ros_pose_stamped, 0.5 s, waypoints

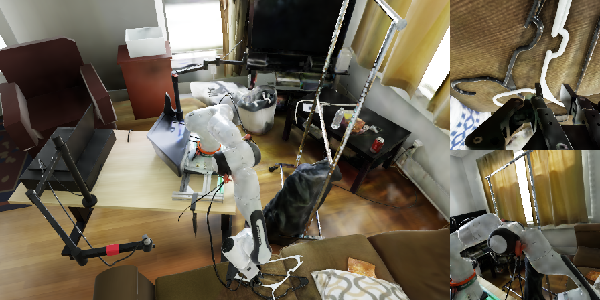R 291 -564 100, 50 -9 -86, 16 99 0, 26. Camera 138 -1131 1560, -4 72 -70, 100 5 0
pose: {position: {x: 0.2906, y: -0.5642, z: 0.0995}, orientation: {x: 0.078, y: 0.962, z: -0.023, w: 0.260}}
gripper: {position: 0.0259}

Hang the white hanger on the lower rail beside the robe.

pose: {position: {x: 0.2987, y: -0.5691, z: 0.0619}, orientation: {x: 0.082, y: 0.963, z: -0.020, w: 0.255}}
gripper: {position: 0.0247}
